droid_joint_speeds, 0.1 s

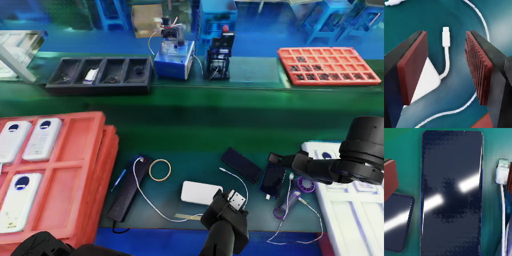R joints -21 65 40 -79 48 101 92, 561 -191 69, 32 -18 -93, -49 -87 1, 85. L joints 26 79 -35 -103 -39 90 -56, 447 22 96, 38 -32 -87, -65 -76 0, 33. Camera 373 161 681, 50 -2 -87, -1 -100 1

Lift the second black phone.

[0.01, -0.01, 0.01, 0.00, 0.01, 0.02, 0.00, 0.00, 0.00, 0.00, 0.00, 0.00, 0.00, 0.00, 0.00, 0.60]
